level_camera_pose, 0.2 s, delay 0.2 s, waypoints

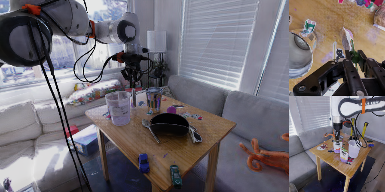R -67 262 771, -1 100 -2, -94 0 34, 18. Camera 400, -1 39 92, 100 2 0
R483565443499600498406500534018

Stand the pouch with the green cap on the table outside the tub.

R483568441501600500405501531000
